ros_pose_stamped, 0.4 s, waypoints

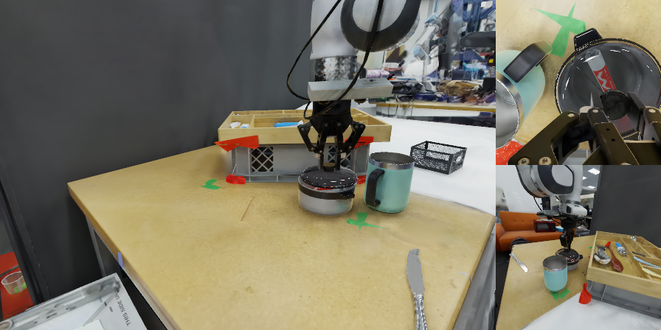R 547 26 101, -3 1 -100, 81 58 -2, 31. Camera 323 564 304, 61 -72 -34, -77 -64 -4
pose: {position: {x: 0.5468, y: 0.0256, z: 0.1013}, orientation: {x: -0.457, y: -0.889, z: 0.002, w: 0.017}}
gripper: {position: 0.0311}

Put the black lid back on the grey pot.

pose: {position: {x: 0.5524, y: 0.0227, z: 0.0974}, orientation: {x: -0.457, y: -0.889, z: -0.001, w: 0.000}}
gripper: {position: 0.0002}
